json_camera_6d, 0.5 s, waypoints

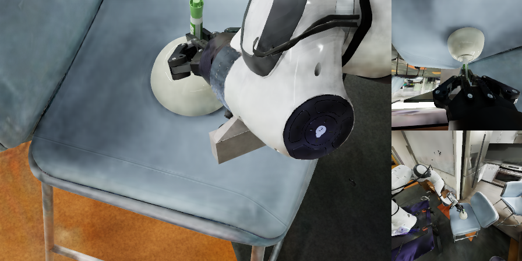R 5 -125 859, -31 -35 88, -92 34 -18, 16. Camera 823, 0 -46 -89
{"arm": {"position": [0.005, -0.125, 0.859], "rotation": [0.238, 0.870, 0.432, -0.921, 0.343, -0.184], "gripper": 0.016}}

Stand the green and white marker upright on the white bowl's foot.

{"arm": {"position": [0.003, -0.120, 0.856], "rotation": [0.252, 0.860, 0.445, -0.914, 0.362, -0.182], "gripper": 0.065}}
